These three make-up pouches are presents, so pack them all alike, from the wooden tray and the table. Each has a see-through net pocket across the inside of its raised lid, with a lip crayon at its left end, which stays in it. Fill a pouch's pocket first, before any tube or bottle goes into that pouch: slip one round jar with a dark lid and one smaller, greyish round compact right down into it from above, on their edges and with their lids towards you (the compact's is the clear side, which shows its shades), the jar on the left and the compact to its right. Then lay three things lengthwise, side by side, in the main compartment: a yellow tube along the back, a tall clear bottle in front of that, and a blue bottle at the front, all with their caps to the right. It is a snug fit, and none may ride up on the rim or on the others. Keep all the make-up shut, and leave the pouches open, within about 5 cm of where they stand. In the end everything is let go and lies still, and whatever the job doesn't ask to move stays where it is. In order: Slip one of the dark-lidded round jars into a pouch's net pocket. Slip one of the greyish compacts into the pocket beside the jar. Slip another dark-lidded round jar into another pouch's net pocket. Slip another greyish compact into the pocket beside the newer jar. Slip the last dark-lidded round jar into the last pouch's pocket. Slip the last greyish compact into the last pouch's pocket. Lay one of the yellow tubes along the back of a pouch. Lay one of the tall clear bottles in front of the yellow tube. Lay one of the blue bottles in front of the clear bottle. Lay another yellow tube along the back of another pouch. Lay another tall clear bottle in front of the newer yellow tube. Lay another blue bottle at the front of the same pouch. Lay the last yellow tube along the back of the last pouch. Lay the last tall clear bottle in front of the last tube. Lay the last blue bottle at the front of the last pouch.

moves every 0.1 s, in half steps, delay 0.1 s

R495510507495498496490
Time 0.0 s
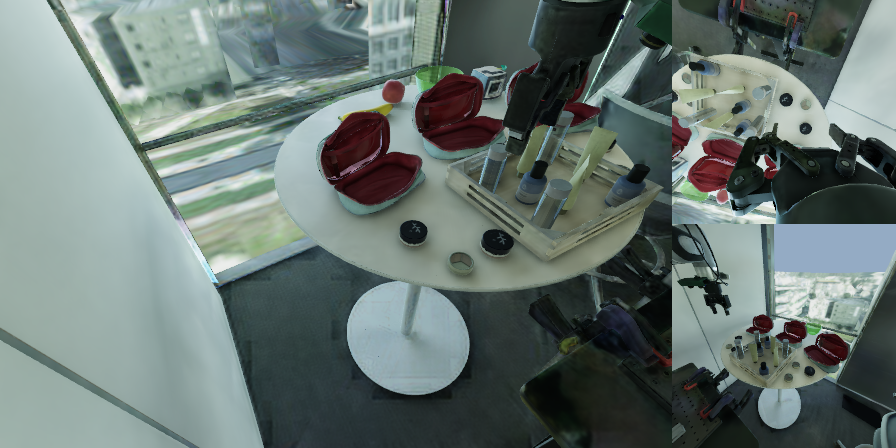C545 R561568349503600503425504434088e641458271

R487520514492498491490
R486544520482494481493
R485562525474490471500
R483580531468488465500
R481592534464488461500
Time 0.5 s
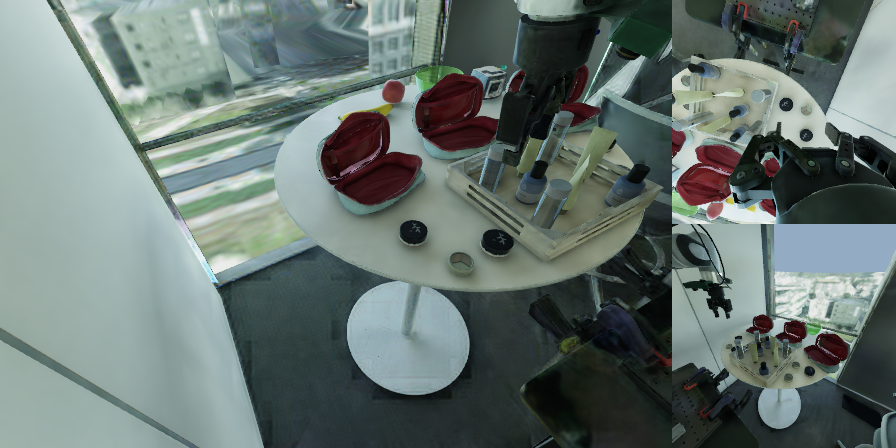C545 R561575350513599493427505432078e634460281

R483598535461486460500
R486600536460486459500
R485598539460486459500
R484596540461486460500
R478592543461486460500
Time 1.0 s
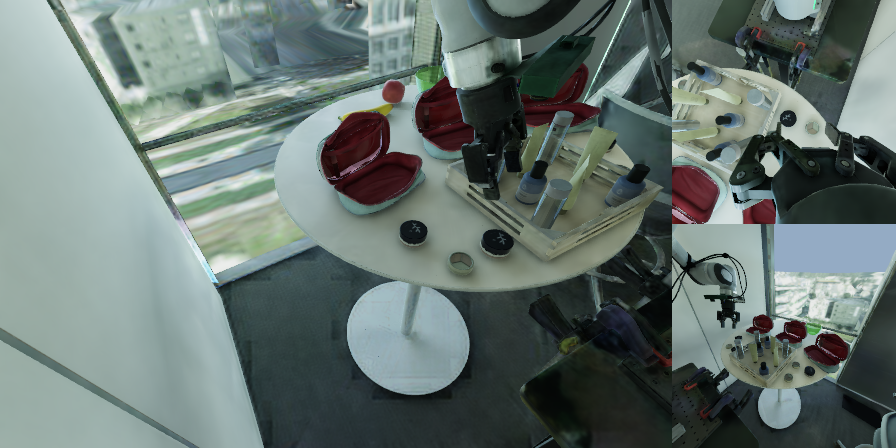C545 R561593353537589473434505425078e616469306

R472590544461486460500
R472588547464486461500
R473584548467486463500
R478570545474488471500
R489556541476490475500
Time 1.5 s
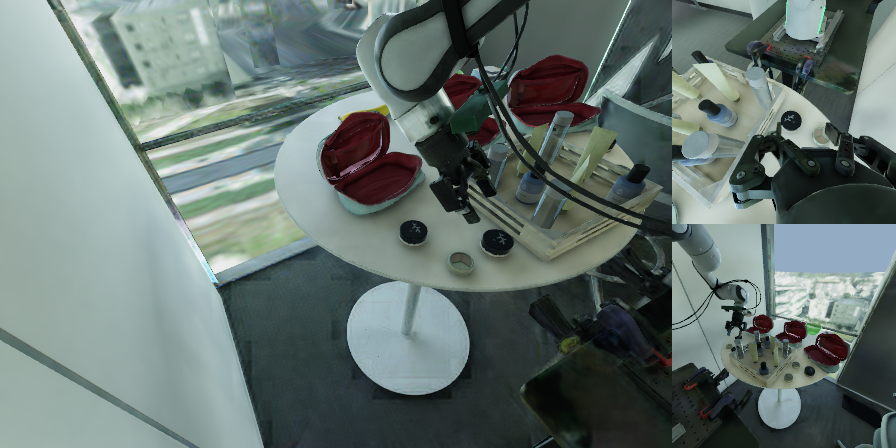C545 R558609357558570458440502420078e599490326

R498542536481490479500
R504530530485492481500
R502516527489494485500
R503512517492494491500
R503508510496494493500
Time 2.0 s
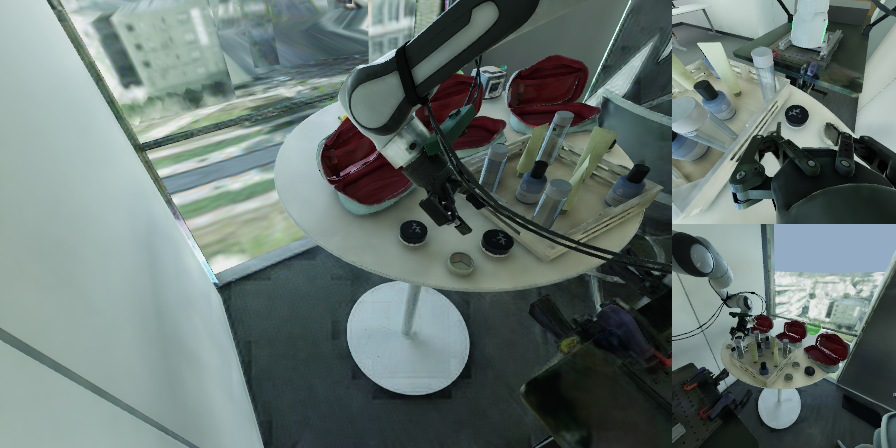C545 R559616360565560453442500419078e592506333

R506506506498494497500
R509504504498494497500
R511506503498494497500
R513508502498496497500
R511506503498496497500
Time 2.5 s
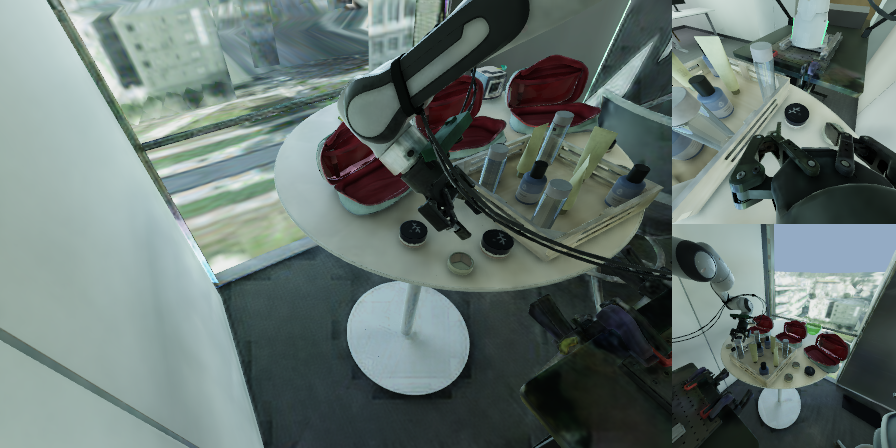C545 R559619359566558453442499418078e591509334

R510502506
R508498507
R507496508
R507494508
R507494508
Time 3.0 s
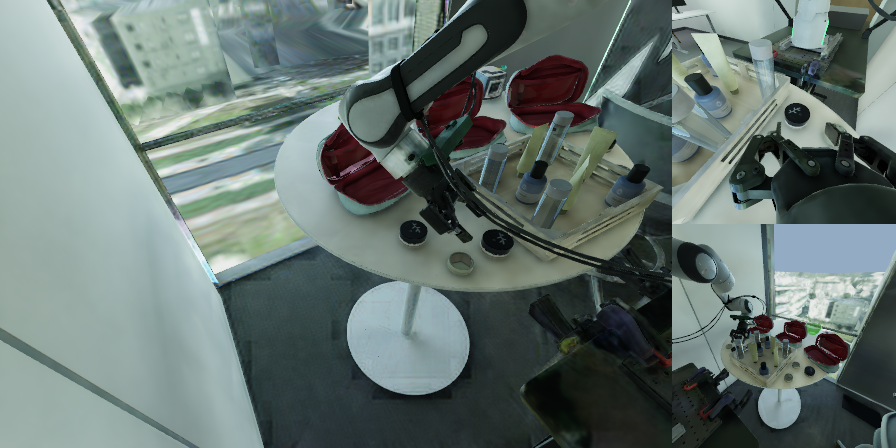C545 R560620359567557453443499418078e590509334

R503494505
R502494503
R501494502
hold
hold
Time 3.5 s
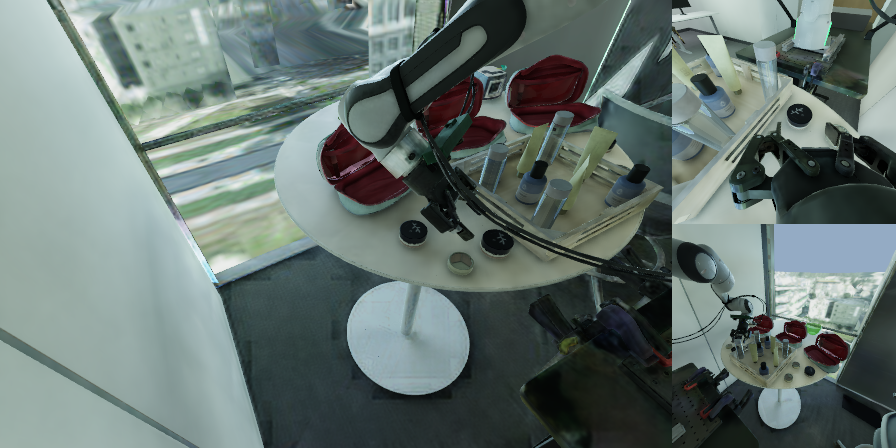C545 R561619360568557454444500417078e590509334

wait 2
R507502496
R512504493
R524510486502498499500
R535518477
R540524472
R538526473
R534522475
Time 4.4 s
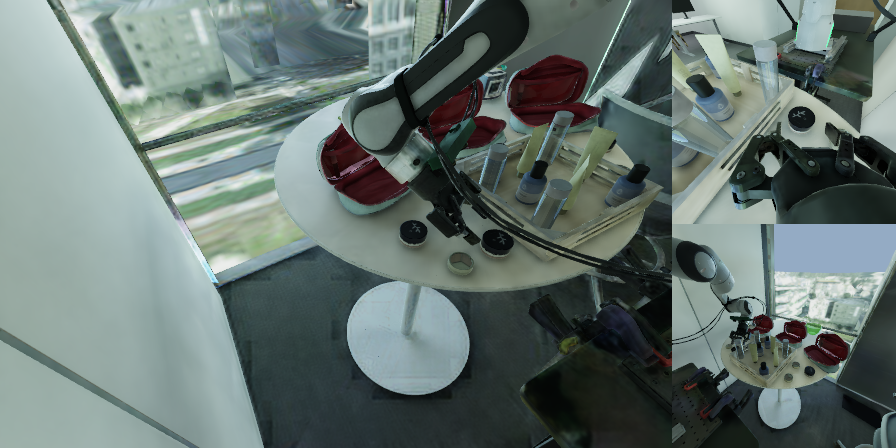C545 R564622358570555454445500417078e590509333

R526514480
R520512483
R519512485503502505500
R520514486503502505500
R520514486
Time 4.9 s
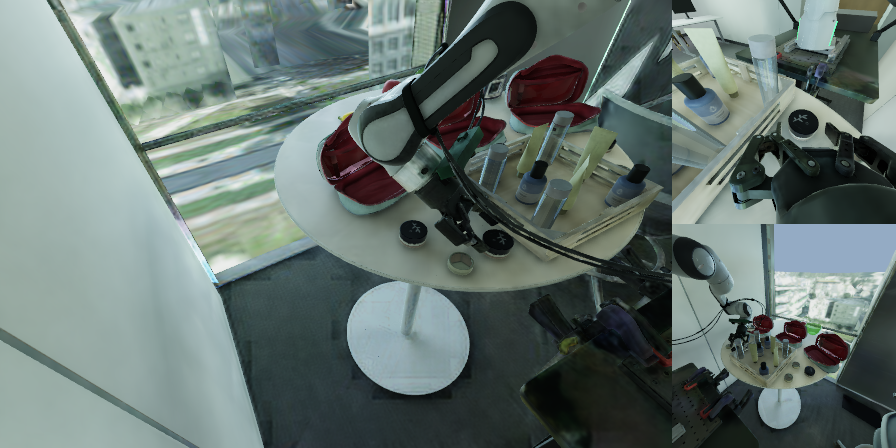C545 R567624356570555454445500416078e591507333

R517516486
R514516488
R510512490
R508508491
R507506492
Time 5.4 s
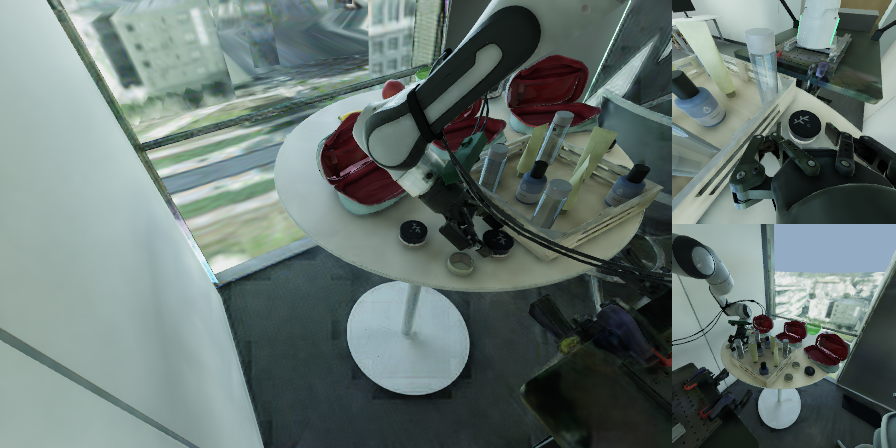C545 R569626354570555454445500416078e592506333

R505504493505502504500
R506502494
R503500494
R501500495
R500500496
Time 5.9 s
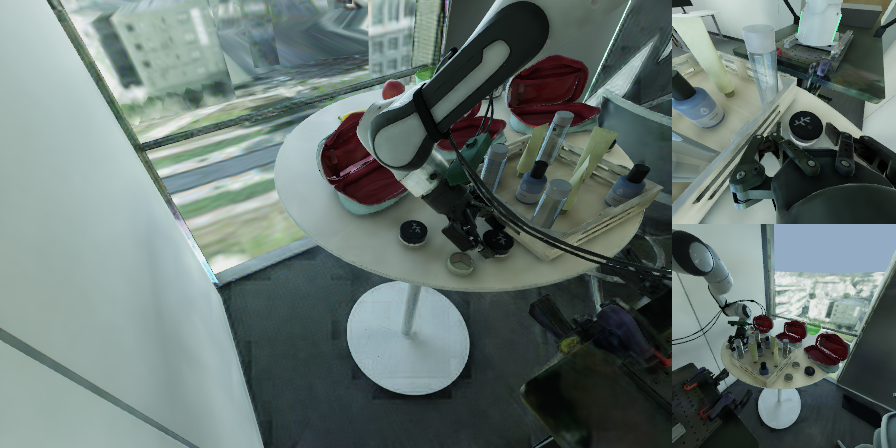C545 R570626354568557455445500416078e593505333

R498502497502502499460
R497502499501502497460
R498502501499500498460
R498502501499500498460
R498502501499500498460
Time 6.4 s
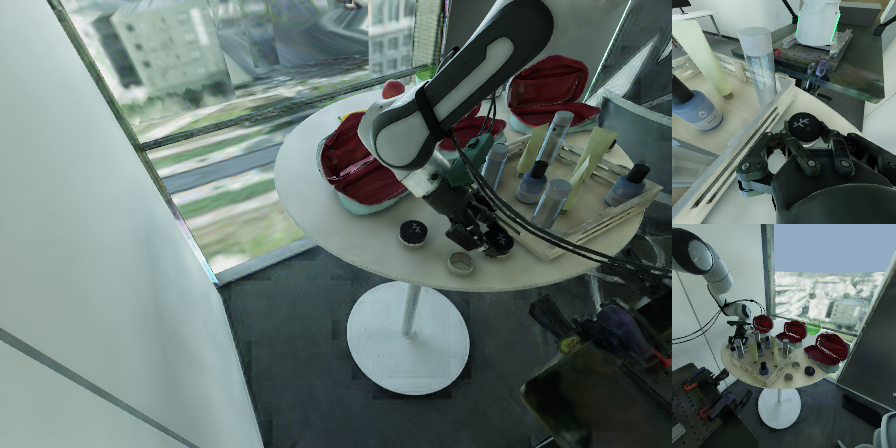C545 R570626353568557455445501417055e593504333

R498502501499500498460
R498502501499500498460
hold
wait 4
R497502502
R497502502
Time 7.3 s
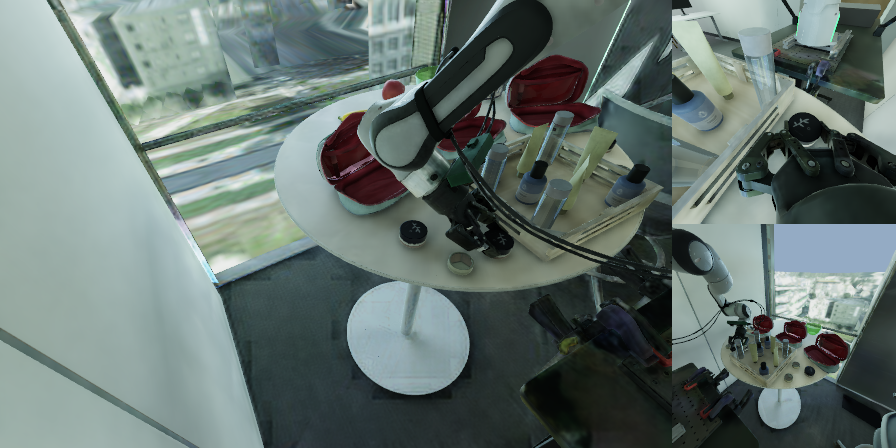C545 R570626353569557455445501417055e593504333

R497502502
R497502502
R497502502
R498502501
hold
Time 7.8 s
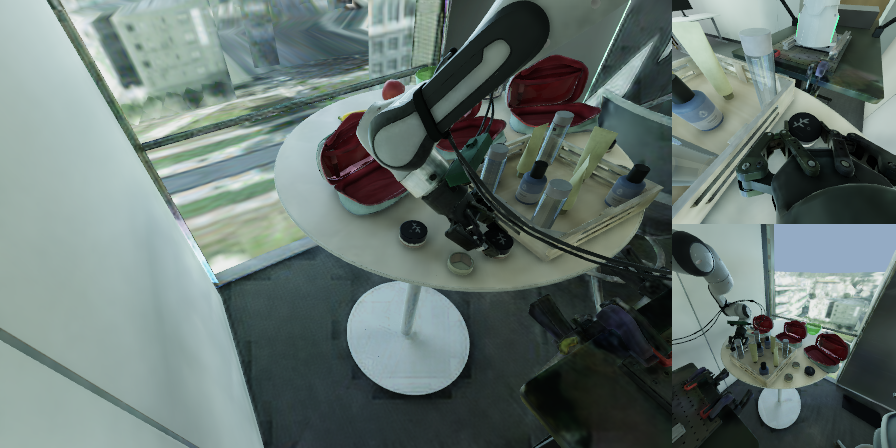C545 R570626354569556454444501417055e593504333

hold
R497488499
R496476498
R485456506503500505490
R479436515506502506490
R467426531513502515490
R457422541519504521490
R450428550526506529490
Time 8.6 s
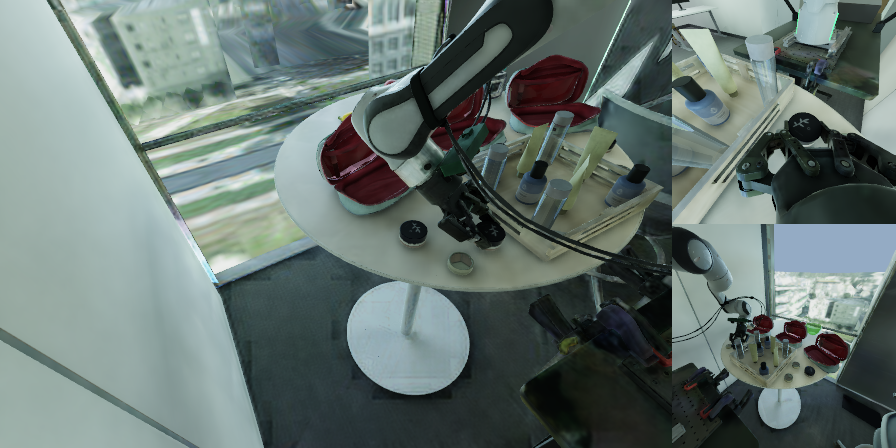C545 R564620358566562458444502417055e594501332

R444438555530508536490
R445450557532508539490
R451456556533510541490
R456458551531510542490
R458458547530510540490
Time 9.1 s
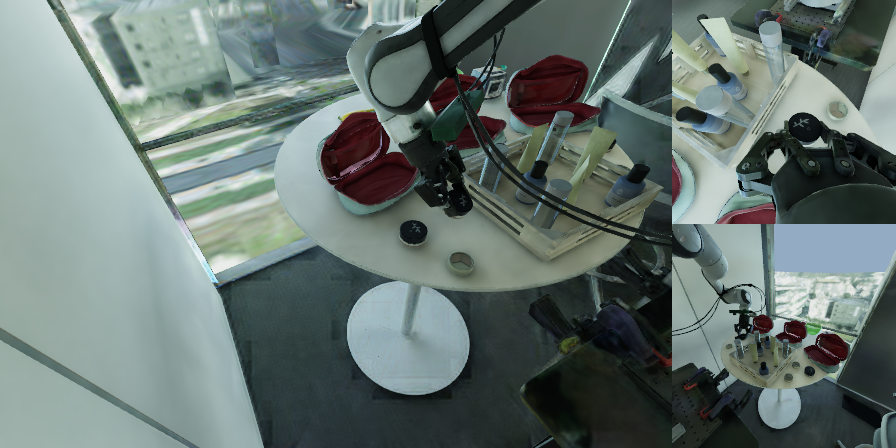C545 R550613373547583472441507420055e598492328

R456454544530510540490
R455454542533510541490
R454452540533510541490
R456452539533510541490
R457452541531508542490
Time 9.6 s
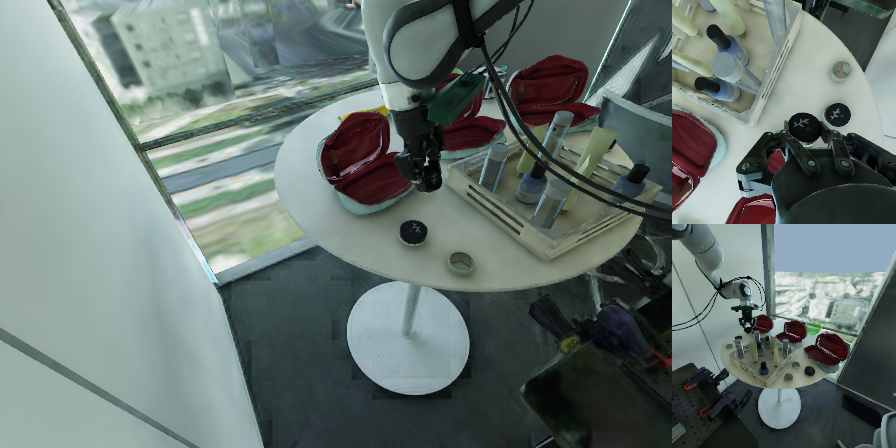C545 R538608386524597491435508424055e603485325

R459452545533508541490
R460454546532508539490
R464454549532510539490
R463454552534508538490
R465454555535508537490
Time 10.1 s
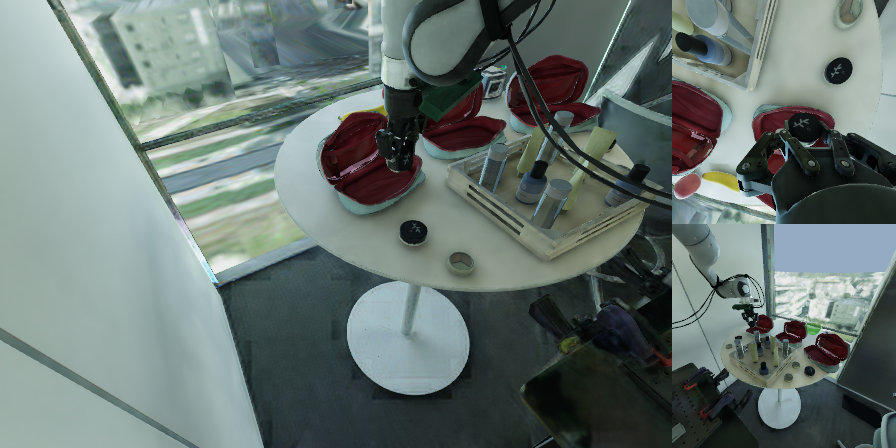C545 R524602398497599511430506429055e606481322

R465456555535508537490
R463458556535508537490
R460458555535508537490
R457462557537508536490
R456464556534506536490
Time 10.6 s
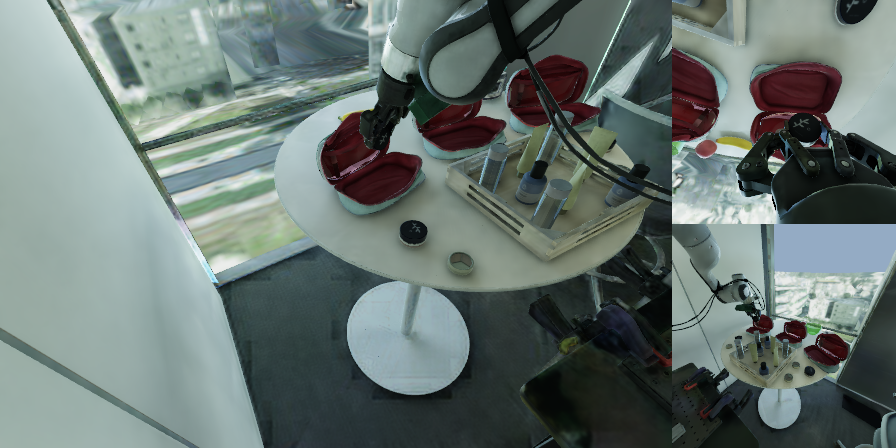C545 R513595411474591533425503434055e606481322

R460470551530506531490
R472476539524504525490
R476480539520504518490
R481482539515504514490
R481482539513502511490
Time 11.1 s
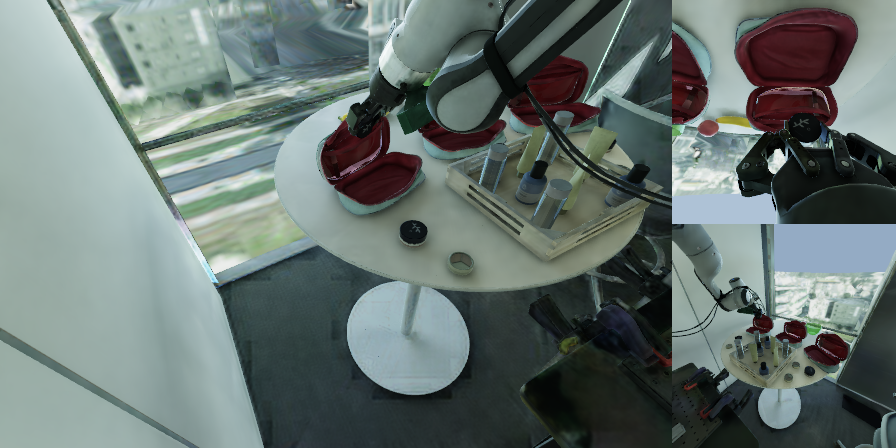C545 R506592417462580546423500436055e600485322

R483484538512502509490
R488486535511502507490
R493494527507502505490
R495500524506500503490
R499502522506500503490
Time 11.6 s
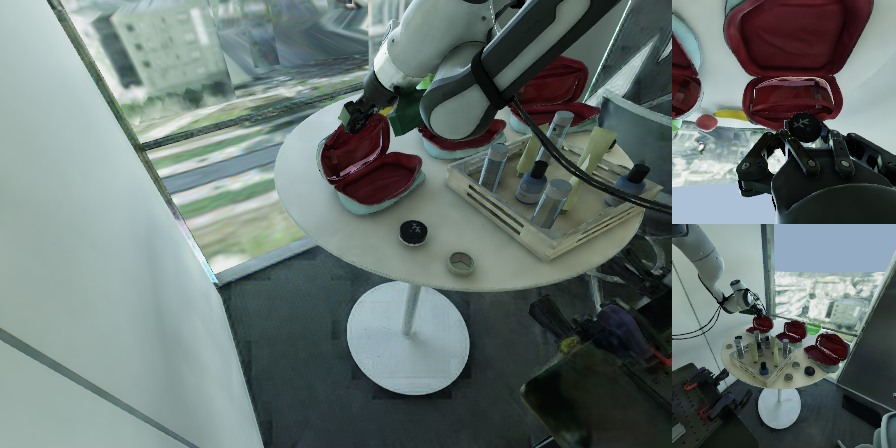C545 R503592421459577550423500437055e597488323

R500504521506500503490
R504502519
R504496514
R504490514
R505486513
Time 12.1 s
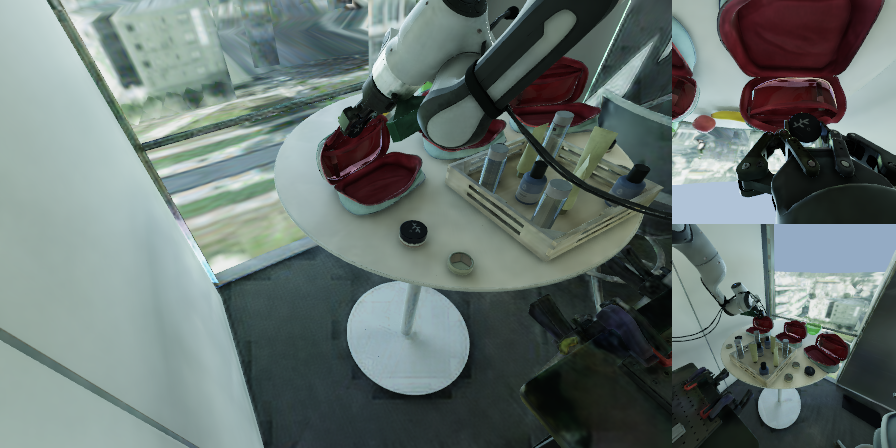C545 R502595422459576550423500436055e596490324

R507484512
R507486512
R507488508
R505492504
R503494501
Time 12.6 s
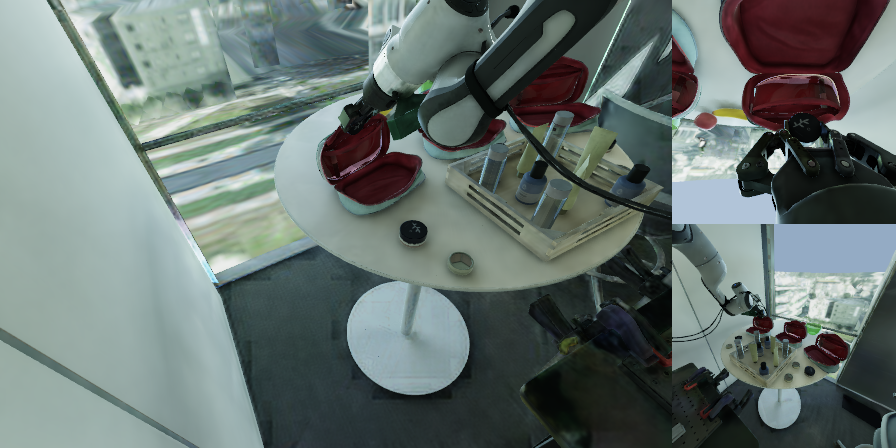C545 R503593424458575552423500437055e595490324

R501496497
R501496497
R502498496
R503498498
R503498498
R503498498
R503498498
R503498498
hold
R503500498
R503502498
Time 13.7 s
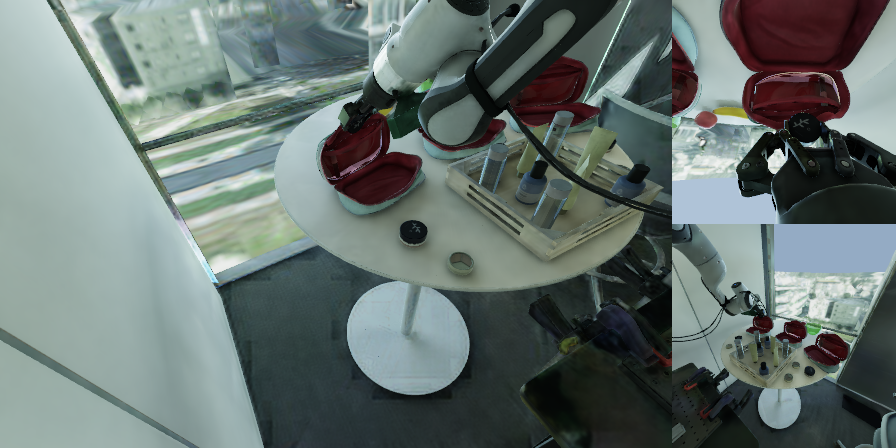C545 R502593424458574552423500437055e595490323

R503502498
R503502498
R503502498
R503502498
R503502498
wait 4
R496502505497500499490
R492506509
R486516515496500498490
R480524521495500496490
R476534523495500496490
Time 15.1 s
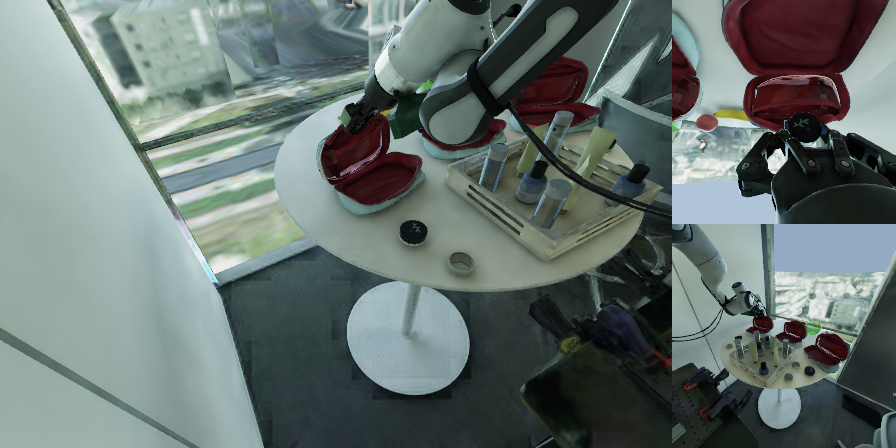C545 R503594424459576550422499438055e596490325

R476546526
R476556523493498492490
R479562519490496490490
R477556516486496487490
R480546517486496487490
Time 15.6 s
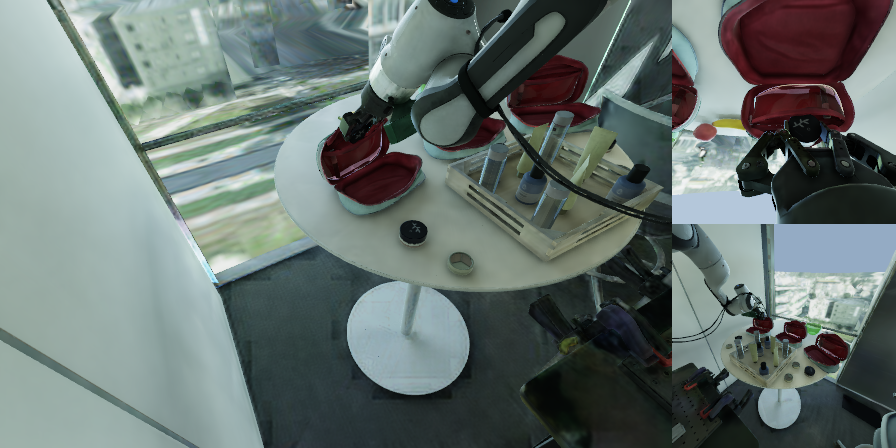C545 R503601424464581545421499438055e596493327

R480540517486498487490
R479538515486498487490
R477540511481498488490
R476542510479498487490
R476536510483498491490
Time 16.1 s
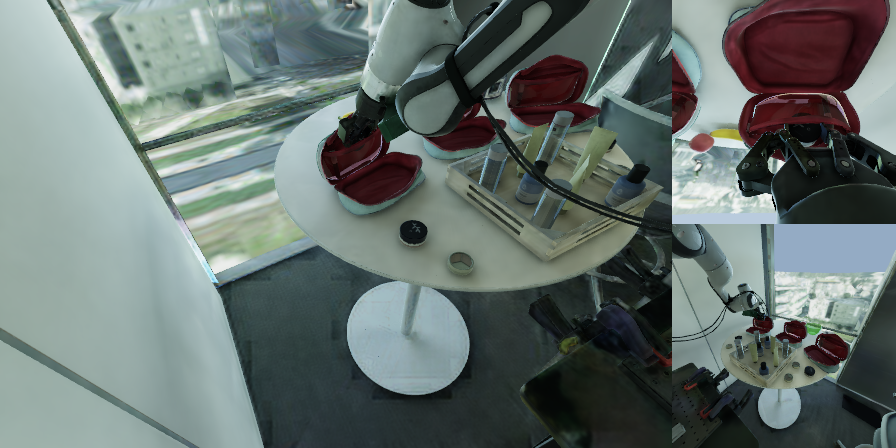C545 R503606423473589537421502438055e597496331

R476536510484496493490
R478538506482496492490
R479538503482498492490
R482534501483498494490
R485532497486498496490
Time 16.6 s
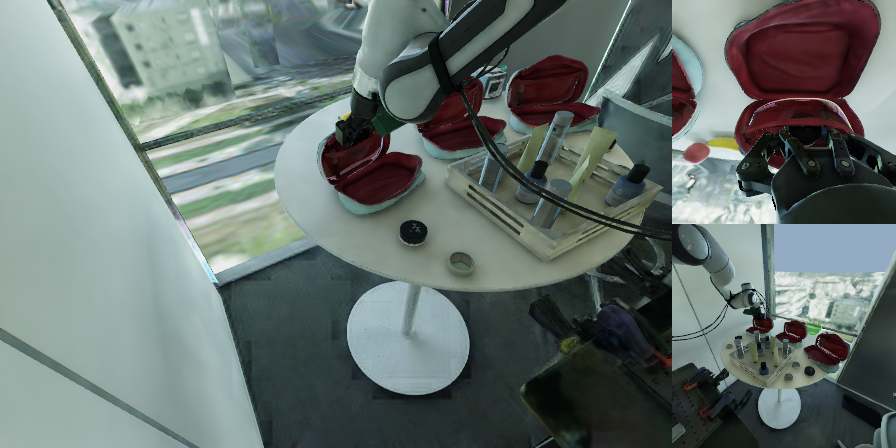C545 R503608423480593530421503438055e597499333

R485530497487496498490
R485526497491496501490
R482524501492498502490
R482522501493498504490
R482522501493498504490
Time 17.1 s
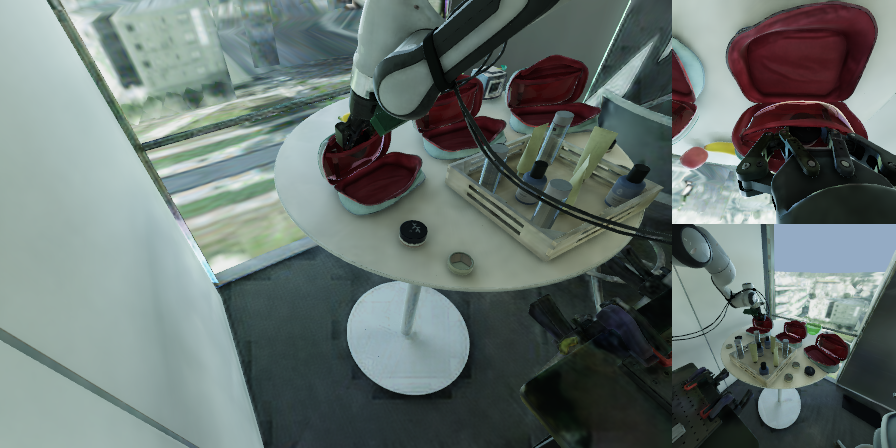C545 R504609422481594528422503438055e597500334

R482522501493498504490
R483518503495498503490
R487512505
R490506503
R495502503
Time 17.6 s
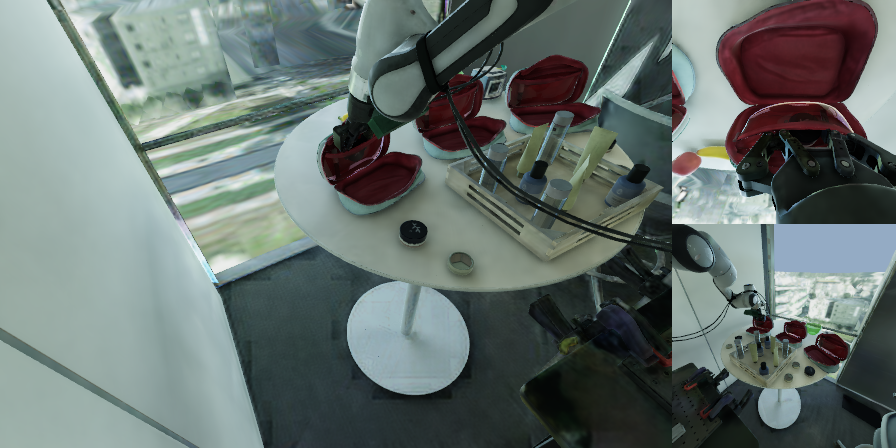C545 R502612423480595525422500437055e596503335

hold
hold
hold
hold
R502498499500500500514
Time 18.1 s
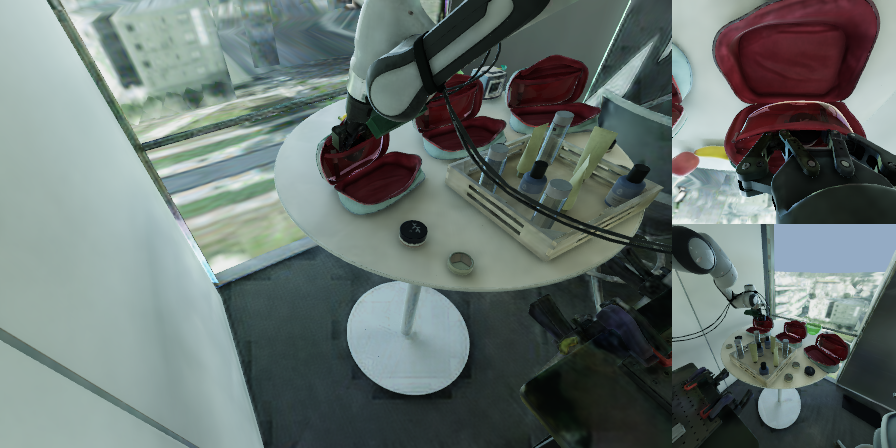C545 R501612423480595525422500437055e596504335

R502498499500500500508
R502498499500500500508
hold
R504490495
R509482492
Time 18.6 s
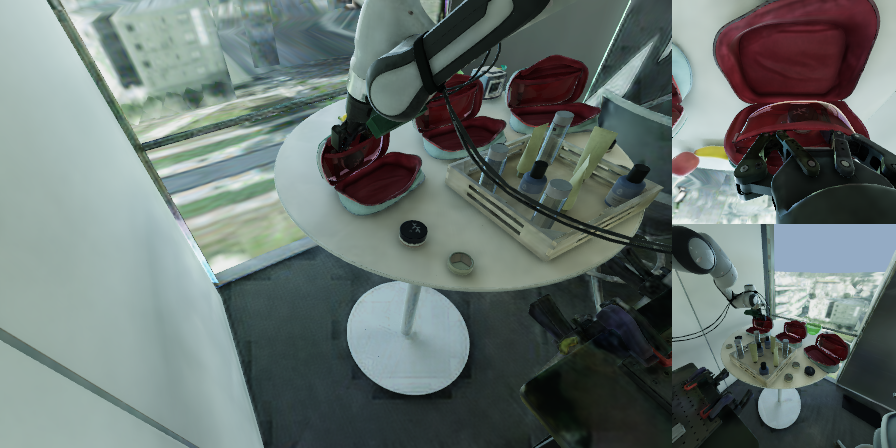C545 R501612423480595525422500437063e596503335

R509464492
R509446492
R513428490
R516416488
R520400483
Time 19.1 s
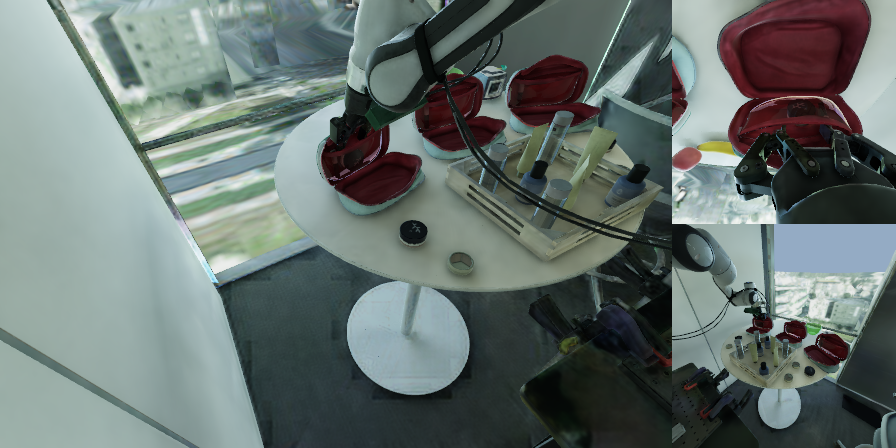C545 R500605424479594525422499437063e597500334

R524390481
R533398469493502495500
R540408458488504491500
R556448437476508486500
R566482422469512483500
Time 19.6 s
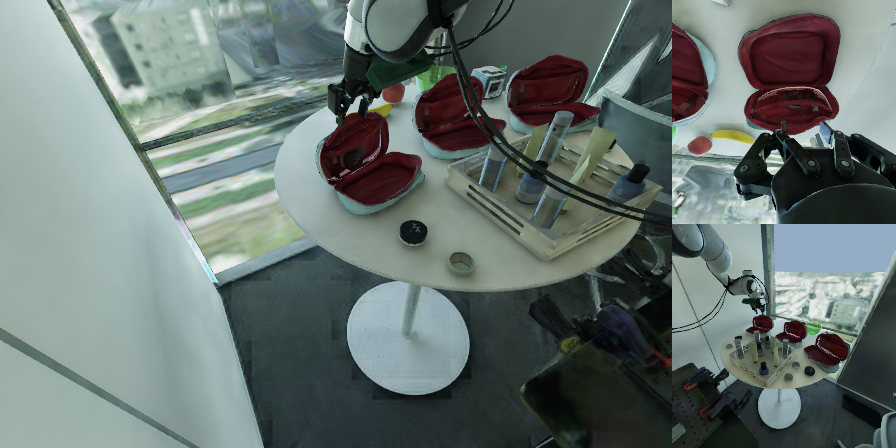C545 R503588420481596520421497439063e600493331

R571512415462516483500
R573528414461518481500
R560524435471514487500
R558522436470516485506
R559524431468518484506
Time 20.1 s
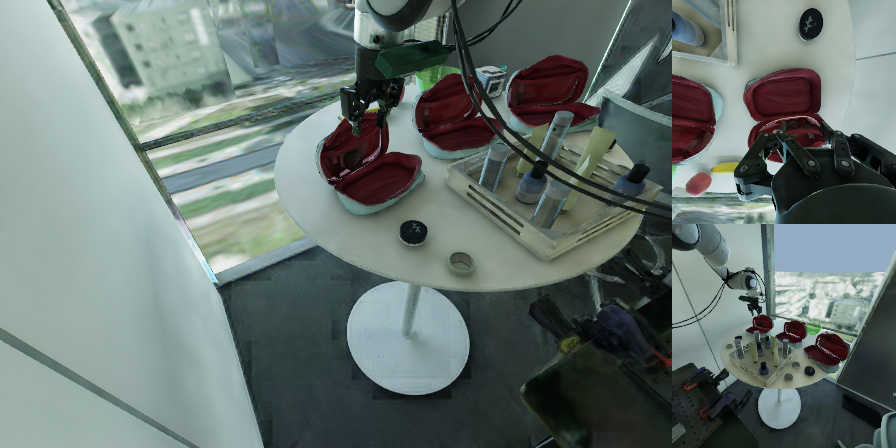C545 R512593407492600498417492445065e602490330

R552518442474518487500
R551522440473520486500
R555526436469522483500
R548522447475520485500
R549528444472520484500
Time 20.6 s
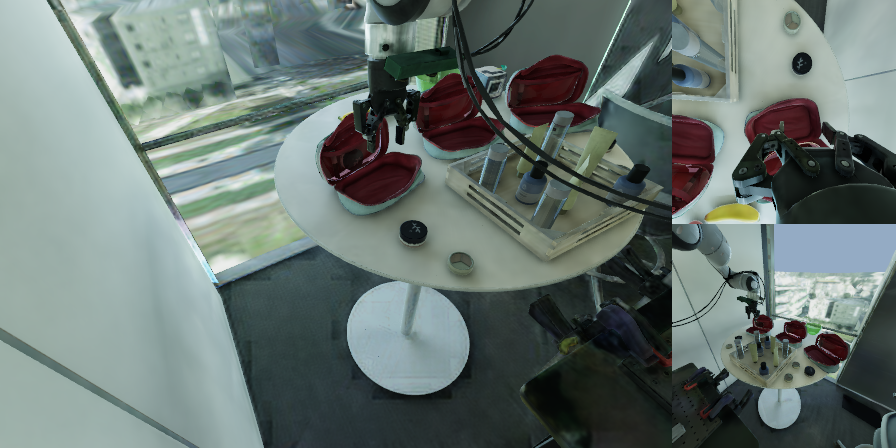C545 R520597395499598478412489453069e603491331

R553532439468522481500
R544528449475520485500
R546530448472522484500
R549532441470522480500
R543524450474520483500
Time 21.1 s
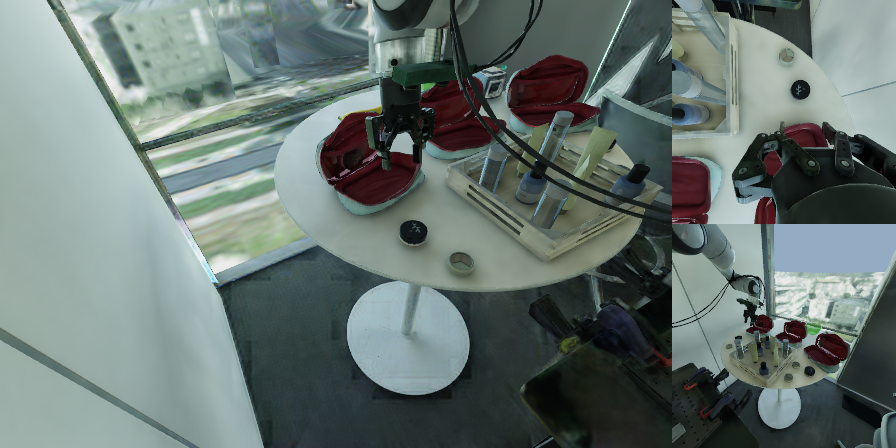C545 R528602385505591460408488462069e604493333

R545528446473520481500
R549530441469522479500
R541526451476520482500
R543530447473522481500
R548532440469522479500
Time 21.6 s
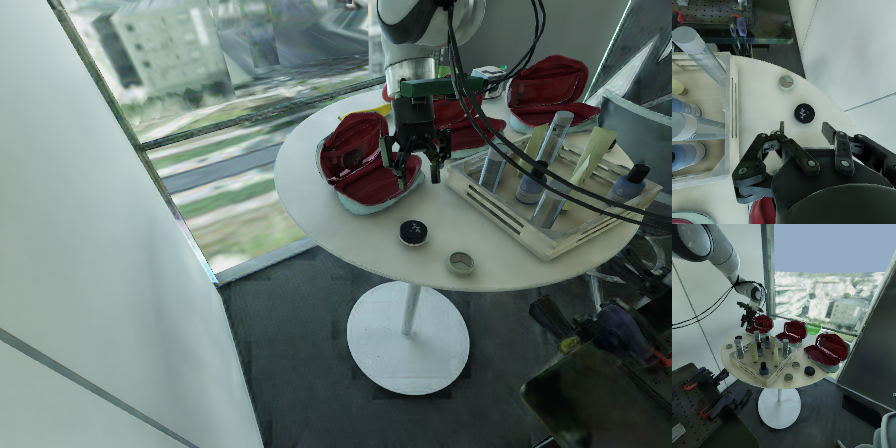C545 R534607375508582443405489471069e605497337

R542524448475520480500
R546526443472520479500
R548524440471520478500
R542518445476518479500
R540520449479516480500
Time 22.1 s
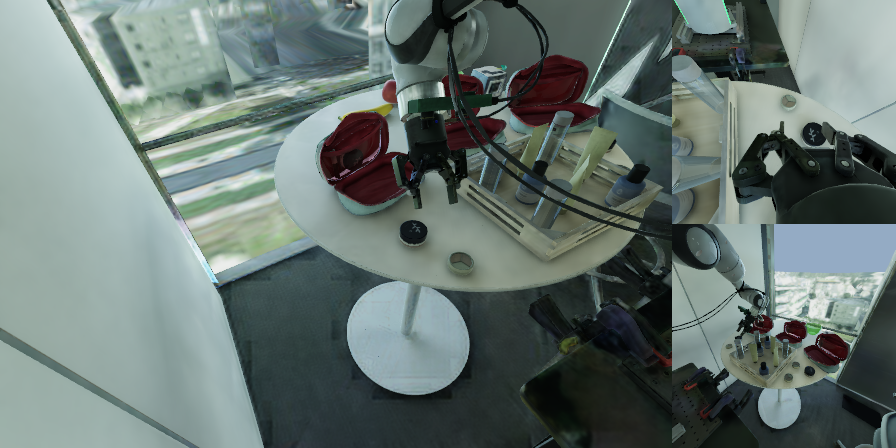C545 R541611364509568427402492481069e605501340

R533520453485516481500
R530518457485514481500
R528516461487512482500
R523512473491510484500
R520512479496510486500
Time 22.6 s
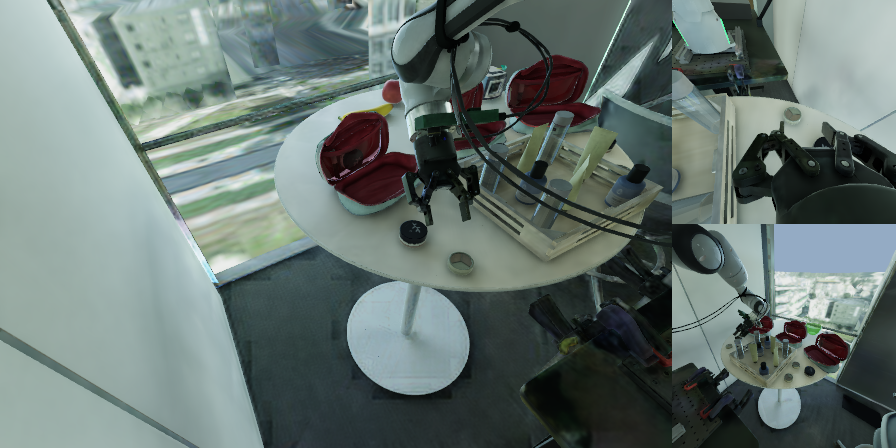C545 R545615357509559420401494485069e606503342

R520512483499508487500
R521512485499508487500
R521516485499508487500
R520518486500508488500
R519518489500508488500
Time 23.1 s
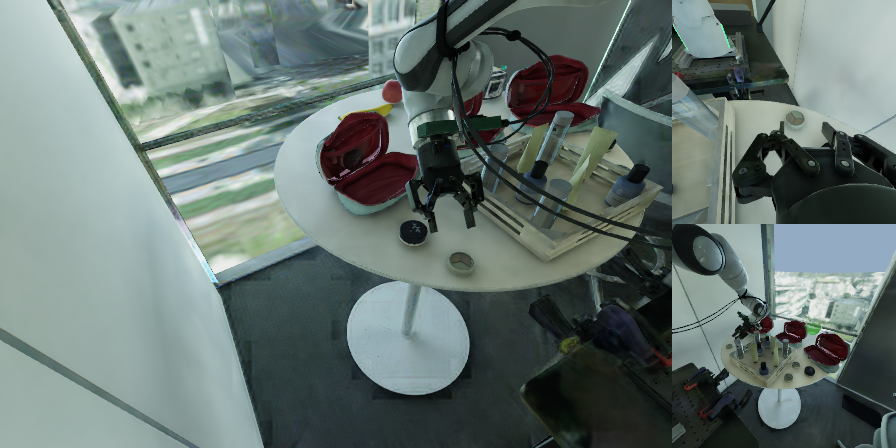C545 R546616354509557418401495486069e606503342

R517516493503508489500
R514512496503508489500
R511510498506508490500
R510508501506508490500
R510508501506508490500
